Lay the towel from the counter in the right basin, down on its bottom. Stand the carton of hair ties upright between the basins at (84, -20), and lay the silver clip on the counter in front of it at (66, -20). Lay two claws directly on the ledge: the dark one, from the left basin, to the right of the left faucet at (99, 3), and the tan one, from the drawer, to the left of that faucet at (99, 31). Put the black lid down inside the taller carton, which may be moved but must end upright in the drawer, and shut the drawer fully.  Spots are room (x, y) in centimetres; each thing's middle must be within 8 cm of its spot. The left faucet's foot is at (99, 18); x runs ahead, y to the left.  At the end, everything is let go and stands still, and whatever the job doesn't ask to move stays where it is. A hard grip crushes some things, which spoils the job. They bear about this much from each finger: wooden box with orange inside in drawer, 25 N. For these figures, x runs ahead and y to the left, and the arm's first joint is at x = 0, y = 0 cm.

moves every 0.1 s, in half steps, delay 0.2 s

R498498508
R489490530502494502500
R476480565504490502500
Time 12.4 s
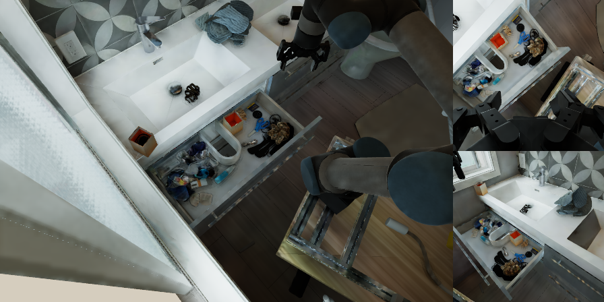C563 R561674413499600499600501502085

R458470610506482504500
R440464658508474506500
R422464705510468506500
R407470747512462508500
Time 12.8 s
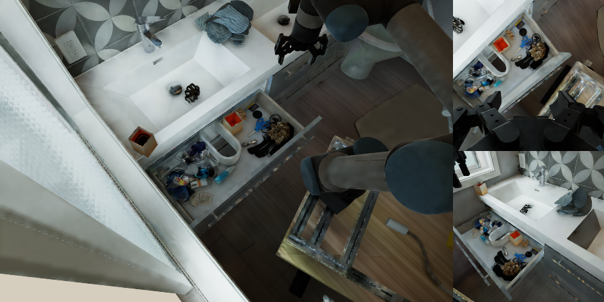C563 R559672419498600500600502506085

R424480701510468506500
R415494725510466506500
R407514749512462506500
R424518701510470504500
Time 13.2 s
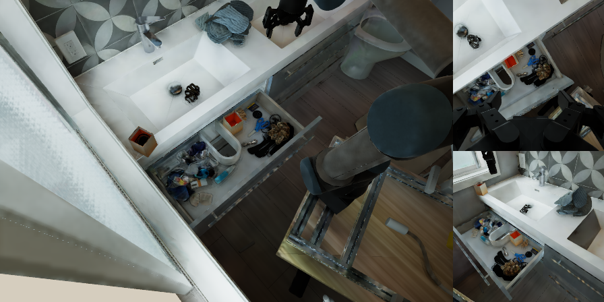C563 R548667448495600505598504522085

R415536731512464504500
R408558751514460505500
R426554701512468504500
R418576723512464504500
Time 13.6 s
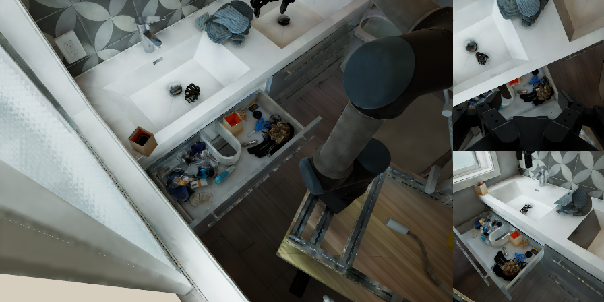C563 R538670475492599509593505536085

R415598731514462505500
R433584682512470504500
R431602692512468502500
R433616688512468502500
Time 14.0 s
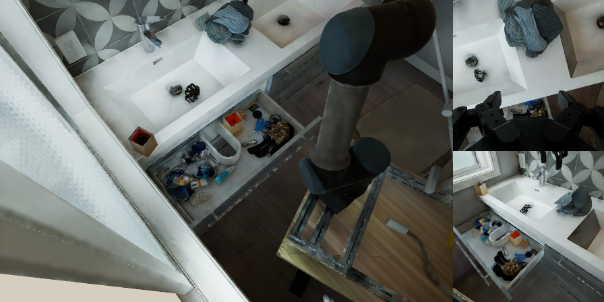C563 R528678502488598513587504550085

R433628686514468503500
R437632672514468503500
R447620644512472502500
R462596607508480500500
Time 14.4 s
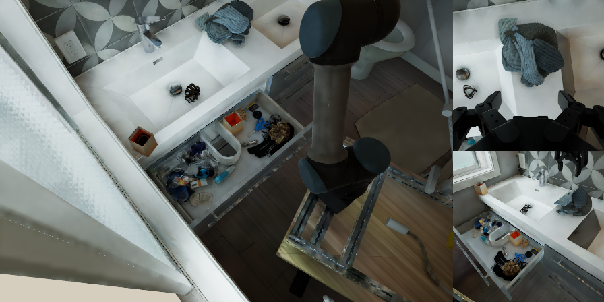C563 R519691523485597517579502561085

R475566567504486500500
R486542540502492500500
R495526520
R498516510
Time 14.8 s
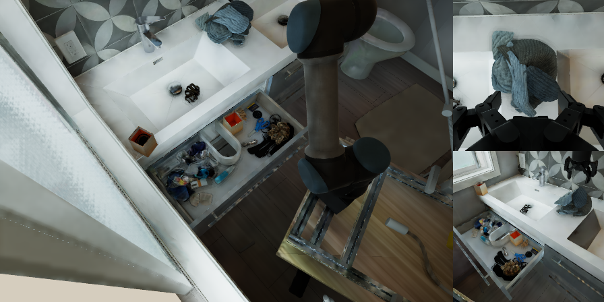C563 R515701536483597519574500567085

R500512504
R502508502
R502506500
R502504500
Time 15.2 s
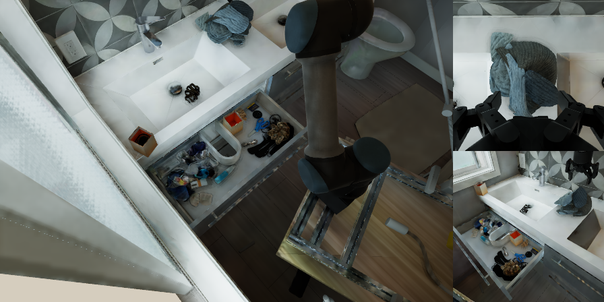C563 R514702537483597519573500568085

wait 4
R498512498
R496524498
R494536496
R494540496
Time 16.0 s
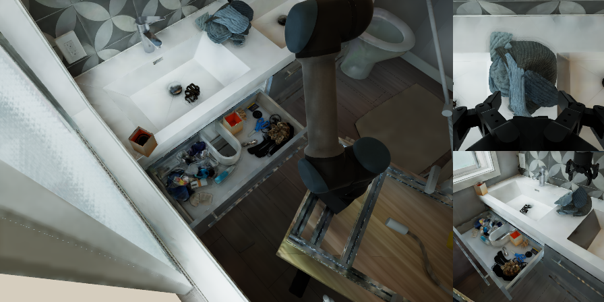C563 R515703537483597519573500568085

R494544496
R494546496
R496550496
R496552496
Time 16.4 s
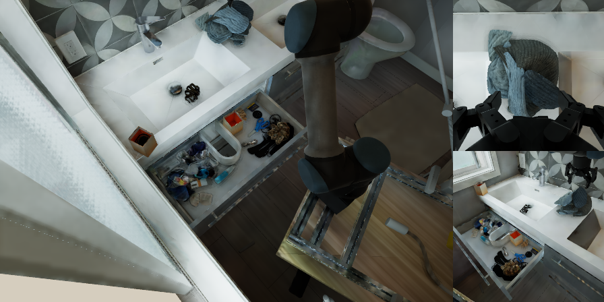C563 R514708537483597519573500568085

R496552496
R496552496
R496542496
R496542496
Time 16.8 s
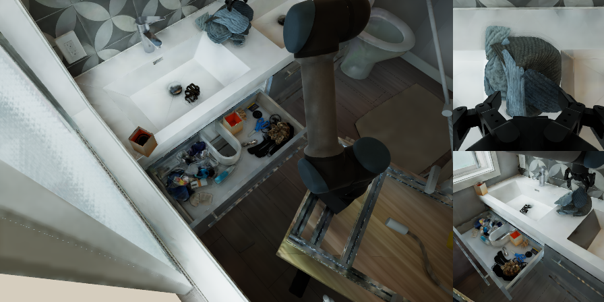C563 R514713537483597519573500568085

R496544496
R498548496
R498540496
R498534496
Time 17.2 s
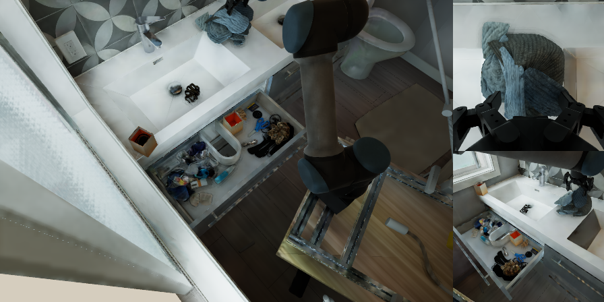C563 R514718537482597519573500568085

R498528496
R498520496500500500460
R498514496500500500460
R498508496500500500460
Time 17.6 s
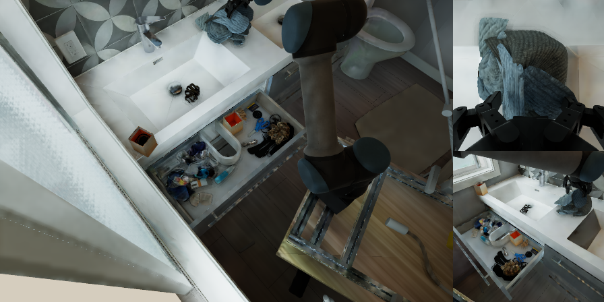C563 R514722537482597519573500568085

R498504496
R498502498500500500460
R498500498500500500460
R498500498498500500460
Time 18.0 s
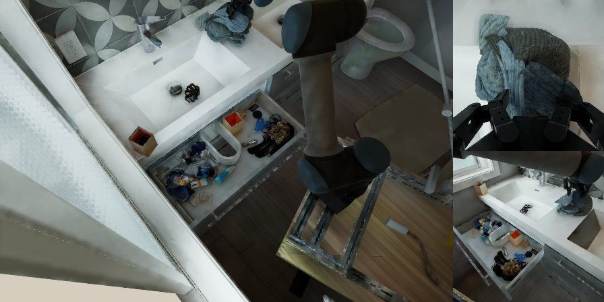C563 R514723537482597519573500568055

R498500498498500500460
R500470498498500500460
R502440500500500500460
R526402513500500500460
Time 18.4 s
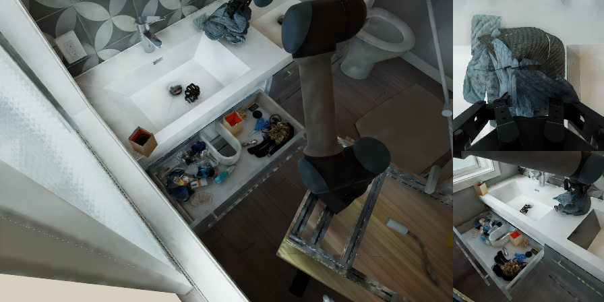C563 R514723536482597518573500568044

R549366524
R577346537
R569370535
R585366541
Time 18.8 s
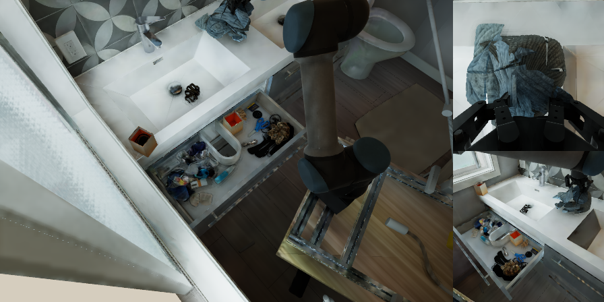C563 R517713537483597517573501568044

R594364544
R577388537
R587378541
R581386537
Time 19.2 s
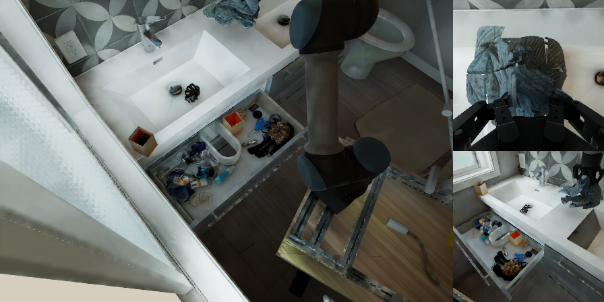C563 R526701541483597517573501568044

R579390537
R559412528
R541434520
R526454511
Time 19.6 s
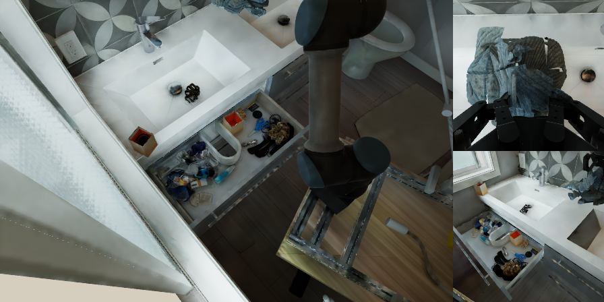C563 R535690546483597517573501568044

R514468507
R508474504
R506480502
R502484502
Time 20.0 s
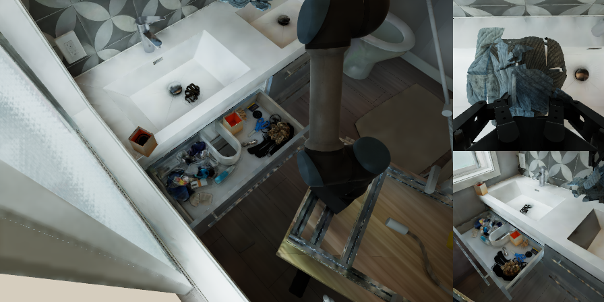C563 R538685547483597517573501568044

R500492500
hold
hold
R498504500
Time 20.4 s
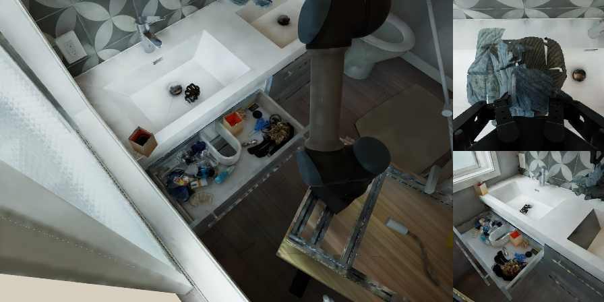C563 R539682548482597519573500568044

R498506500
R498506500
R498506500
R498506500
R498506500
R500506500
R500506500
R500506500
R500506500
R500506500
R500504500
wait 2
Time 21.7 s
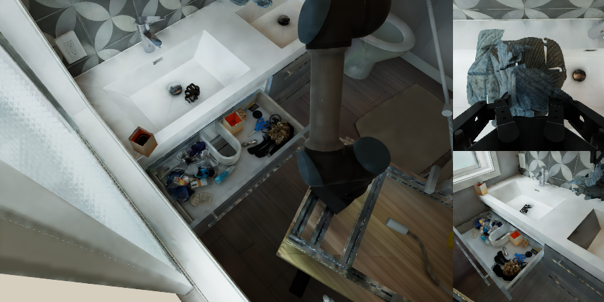C563 R539683548482597519574500568044

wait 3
R510514512502498498490
R536552549506492496490
R578612599514486493490
R631678647522476489490
R619656631520480491490
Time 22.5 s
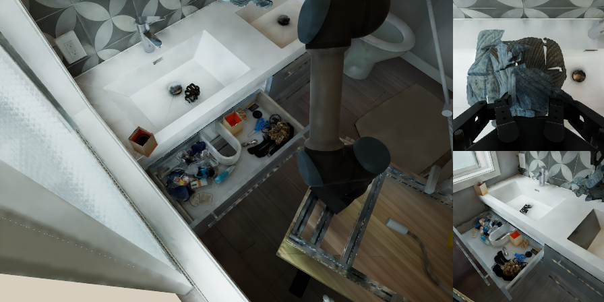C563 R540685549483597519573499569044

R657700648525474487490
R624652609518482489490
R660692620523476485490
R625648589516482489490
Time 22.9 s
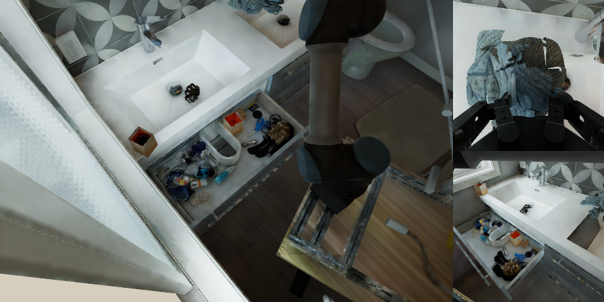C563 R554705566485595526566490575044

R658686596521478483490
R623642569515484487490
R645666570517482485490
R648668562517482483490
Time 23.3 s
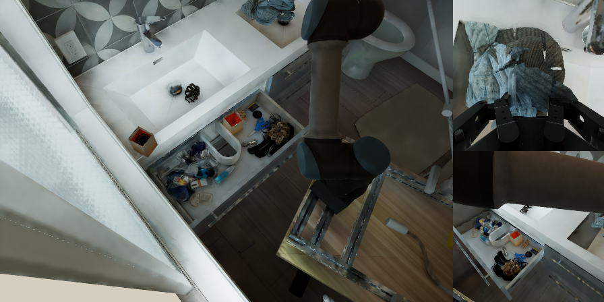C563 R570725578487594532558481579044

R632648549515484485490
R599610534510488488490
R565568518506492492490
R538538509504496496490
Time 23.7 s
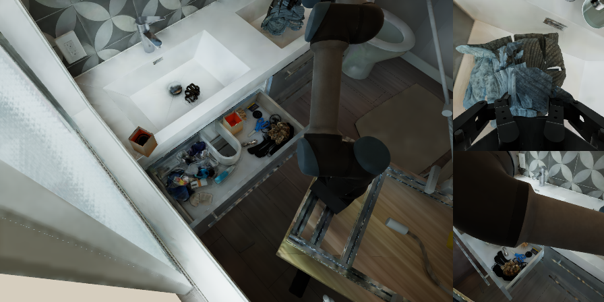C563 R588746586491592538550471581044

R520520505
R512510502
R508506500
R506504500
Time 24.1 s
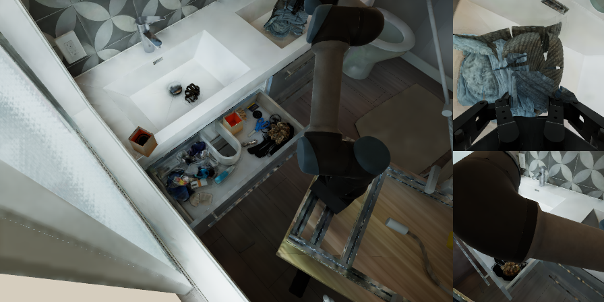C563 R592750587492591540548469582043

R504502500
hold
hold
hold
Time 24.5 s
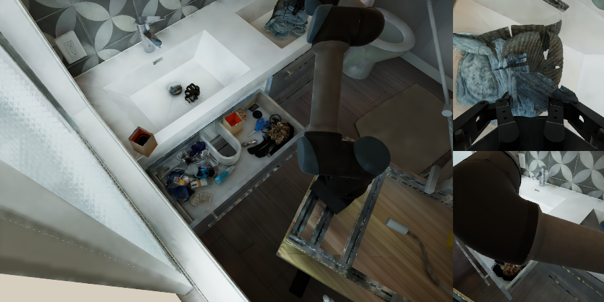C563 R593751588492591540548468582043

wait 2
R498498500500500500540
R498498500500500500540
R498498500500500500540
R498496500500500500540
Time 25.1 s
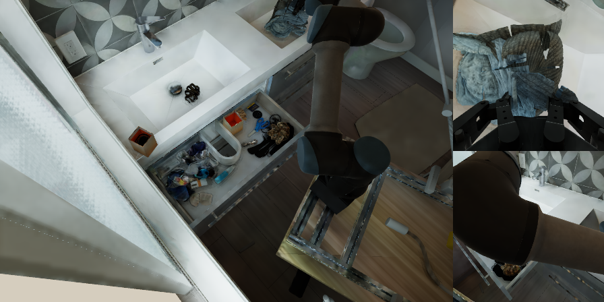C563 R593751588492591540548468582043

R498496500500500500540
R498496500500500500527
R500472490500500500512
R503448480
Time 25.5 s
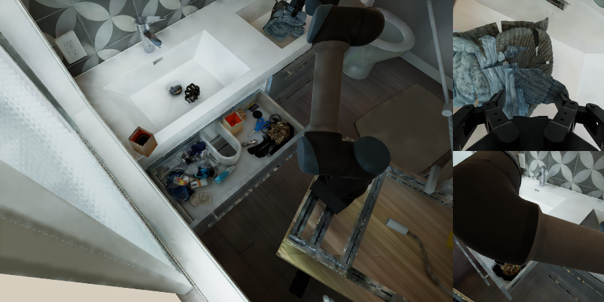C563 R593751587492592540548469582078

R507408462
R510376448
R511356430
R509346416
